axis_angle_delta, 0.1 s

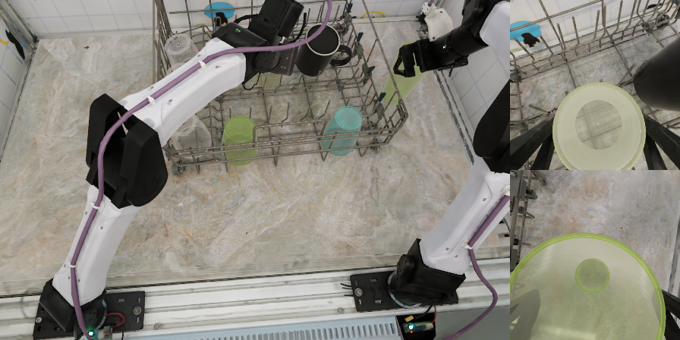R 473 -422 111, 44 10 -89, 19 -98 -2, 95. L 505 -86 142, 71 -20 -67, -32 -95 -5, 67. Camera -48 -4 686, 44 -4 -90, -8 -100 0

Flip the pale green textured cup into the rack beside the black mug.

right position: 0.9 0.5 0.1; rotation: -0.17 -0.99 0.01 1.6; gripper: 6.0
left position: -0.2 0.2 -1.0; rotation: -0.37 0.93 0.04 3.2; gripper: 8.3
